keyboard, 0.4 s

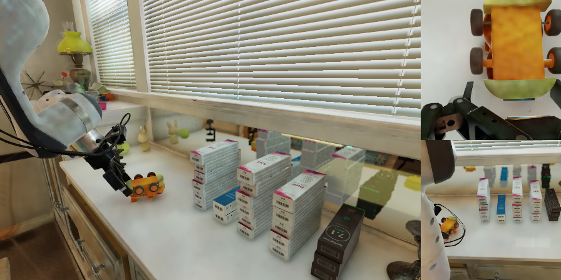R -263 353 670, 48 86 16, 33 0 -95, 87. Camera 388, -1 28 96, 100 2 0

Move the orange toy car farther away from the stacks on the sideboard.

> a6 r49 s3
